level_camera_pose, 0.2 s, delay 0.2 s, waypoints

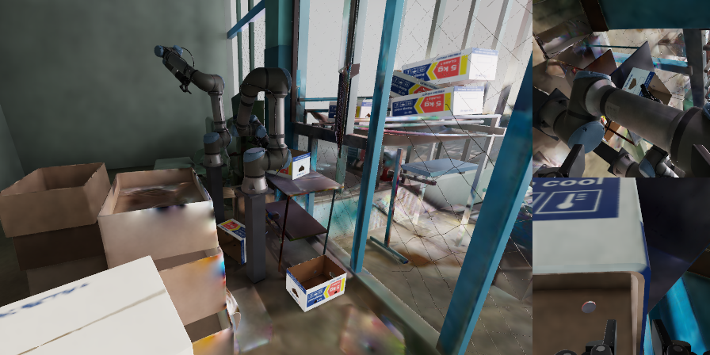R 33 438 1826, 41 82 40, -70 1 72, 33. L -563 -3 2061, 72 66 -22, 68 -74 -2, 88. Camera 1173, 0 34 94, 100 0 0
R508610707541582540430501572033 L359499765572566478568426498088

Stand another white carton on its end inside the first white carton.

R508609706542582539430501572040 L359499765572567479568426498088
